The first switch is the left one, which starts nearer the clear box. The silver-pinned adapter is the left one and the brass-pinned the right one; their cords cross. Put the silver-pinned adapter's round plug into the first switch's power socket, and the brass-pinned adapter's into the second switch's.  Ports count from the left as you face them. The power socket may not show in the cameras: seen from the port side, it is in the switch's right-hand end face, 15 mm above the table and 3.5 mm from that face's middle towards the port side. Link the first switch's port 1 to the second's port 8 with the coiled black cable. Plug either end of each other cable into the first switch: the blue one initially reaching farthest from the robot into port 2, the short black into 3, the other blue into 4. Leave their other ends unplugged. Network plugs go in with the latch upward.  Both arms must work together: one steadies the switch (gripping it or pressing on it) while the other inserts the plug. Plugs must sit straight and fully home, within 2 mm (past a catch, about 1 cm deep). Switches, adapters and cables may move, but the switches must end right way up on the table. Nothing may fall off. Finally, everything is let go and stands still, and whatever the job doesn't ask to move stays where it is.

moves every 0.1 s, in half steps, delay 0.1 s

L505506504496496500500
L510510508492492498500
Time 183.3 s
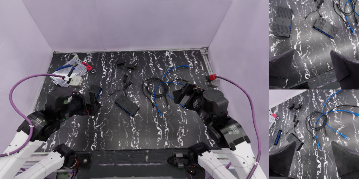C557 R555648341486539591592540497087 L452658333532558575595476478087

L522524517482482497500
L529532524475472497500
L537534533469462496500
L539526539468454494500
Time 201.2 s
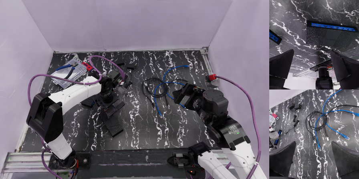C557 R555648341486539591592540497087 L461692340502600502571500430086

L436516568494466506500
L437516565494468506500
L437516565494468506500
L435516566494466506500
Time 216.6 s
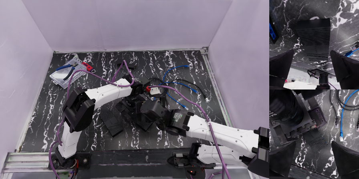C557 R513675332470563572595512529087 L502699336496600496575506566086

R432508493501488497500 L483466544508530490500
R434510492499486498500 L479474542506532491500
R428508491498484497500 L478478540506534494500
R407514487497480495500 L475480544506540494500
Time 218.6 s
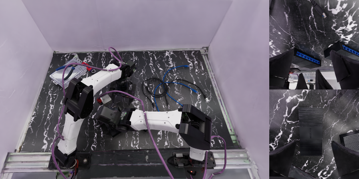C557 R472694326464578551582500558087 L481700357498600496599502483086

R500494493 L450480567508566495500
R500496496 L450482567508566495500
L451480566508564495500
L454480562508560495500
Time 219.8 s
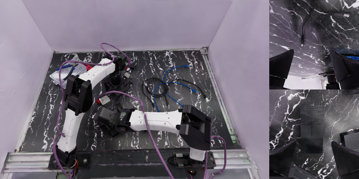C557 R472693325464578551581499559087 L467702371498600495570498428086

L481476538510516496500
L485476533510512496500
L489476531508508495500
L491476527508504495500
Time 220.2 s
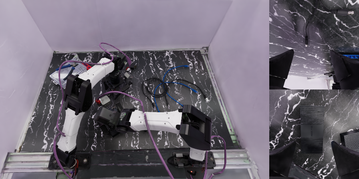C557 R472693325464578551581499559087 L465703372498600495565498424086

L491476527508502495500
L491476527510502496500
L493478523510502496500
L495484515506502499500
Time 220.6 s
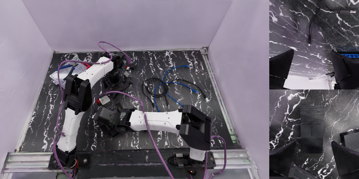C557 R472693325464578551581499559087 L465701374499600497564499423086

L499490506
L502492503
L501494502
L502496499
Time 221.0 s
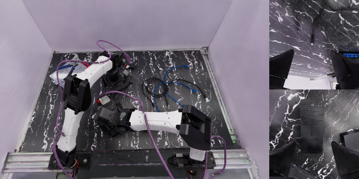C557 R472693325464578551581499559087 L464700376499600499563499422086

L502496499
L502496499
L502496499
L502496499
L502496499
L502496499
L502496499
L502496499
L502496499
hold
L502496499
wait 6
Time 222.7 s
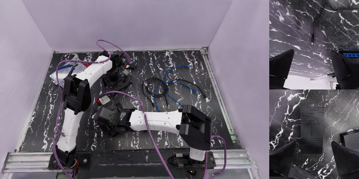C557 R472693325464578551581499559087 L464700376499600499563500422086

hold
hold
R497510502 L502510499499502498460
R494518501 L503518501499502498460
R489534502500502500500 L504530502499504498460
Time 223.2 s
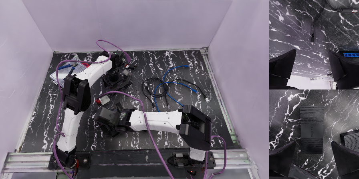C557 R471693325464578551581499559087 L464700375499600499563500422062

R491544501 L506536506502506499476
R493548500 L505538508502508499481
R499538498 L505530508502508499491
R505536497 L505524511502506499500
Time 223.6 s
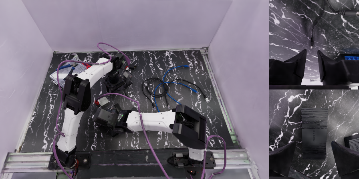C557 R469698326463578551581499559087 L464704375499600498562499422025

R510536496 L504526510
R511540495 L503528505
R514542496 L501532502
R516542495 L501532502
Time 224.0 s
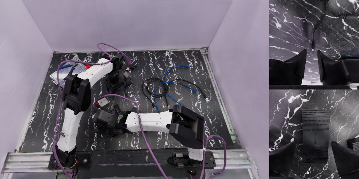C557 R468700326463577552581500559087 L464705376500600500562500421025

R514534496 L501528502
R513532494 L502526503
R514532496 L501526502
R516528495 L500526500
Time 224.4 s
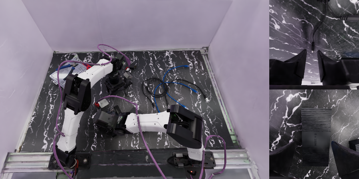C557 R468703326462577552581500559087 L464706376500600500562500421025

R517526494497502495500 L500526500496504500500
R517522494497502495500 L500522500496504500500
R517522494 L500522500496504500500
R517522494 L500522500497504502500
R517522494 L500522500
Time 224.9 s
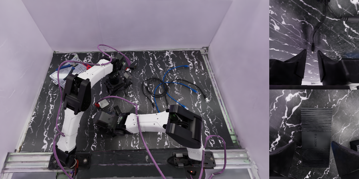C557 R468704326462577552581500559087 L464707376500600500562500421025

R516518495 L500522500
R510512496 L499520498
R503506498 L499520498
L500518496
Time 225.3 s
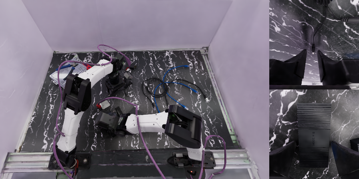C557 R469706326464578551581499558087 L464708376500600500561500420025

L499510498
hold
hold
hold
R502500499500500500460 L500500500500500500476
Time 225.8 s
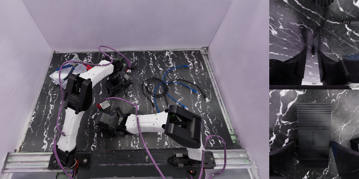C557 R469706326464578551581499558087 L464709376499600499560500420025

R502500499500500500460 L501498502500500500476
R502500499500500500464 L501498502500500500485
R502500499500500500475 L501498502502500499494
R502500499500500500475 L501496502502500499494
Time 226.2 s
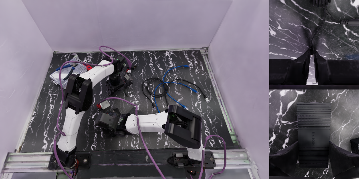C557 R470706326464578551581499558066 L464709376499600499560500420007

R502500499500500500475 L501494502502500499494
R505506497499500498490 L500478500
R510510496497500495490 L500460500
R518520491496498490490 L499448498502490499494
R528530487493498485490 L497436495502482499494
R534540483491498482490 L492444484502468499494
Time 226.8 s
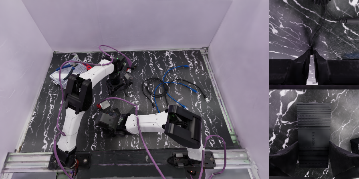C557 R470706326464578551581499558066 L465707376499600499560500420007

R542548481489498479490 L487454472500454500494
R544552480488498477490 L484458467502444499494
R547554478487498475490 L479458463503438498494
R547554478488498477490 L479454466505434497494
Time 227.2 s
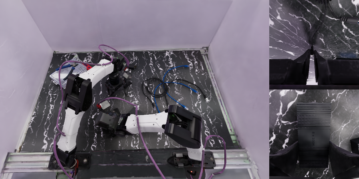C557 R470706326464578551581499558066 L464707372497600496571499430007

R547554478488498477490 L480452475511432495494
R547554478488498477490 L483454480512430497494
R547554478487498475490 L483458477511430495494
R547554478487498475490 L486462478511430495494
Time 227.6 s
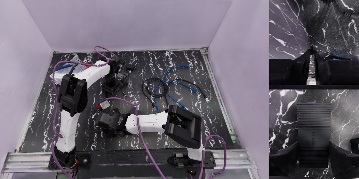C557 R470706326464578551581499558066 L461705367497600495587500452007

R547554478487498475490 L485464476510430496494
R546554479488498477490 L485462479510430496494
R546554479488498477490 L487464480511430498494
R546554479488498477490 L487464480511430498494
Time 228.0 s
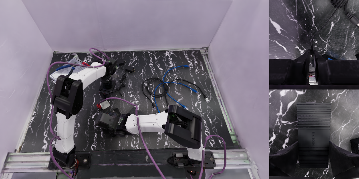C557 R470706326464578551581499558066 L459705362497600495597502478007

R547554478487498475490 L486466478510430496494
R547554478487498475490 L486466478511430495494
R547554478487498475490 L485468479511430495494
R547554478488498477490 L485468479510430496494
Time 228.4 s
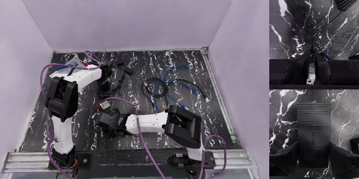C557 R470706326464578551581499558066 L457705357497600495600503505007

R546554479488498477490 L488468481510430496494
R546554479488498477490 L487472480510430496494
R547554478487498475490 L486474478508430497494
R547554478487498475490 L488482481508438497494
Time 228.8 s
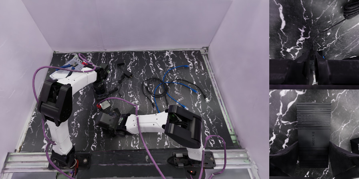C557 R470706326464578551581499558066 L455704353497600496594504533007

R547554478487498475490 L491488489508448497494
R546554479488498477490 L494494494508460497494
R546554479488498477490 L497496499507470496494
R546554479488498477490 L498494501508478495494
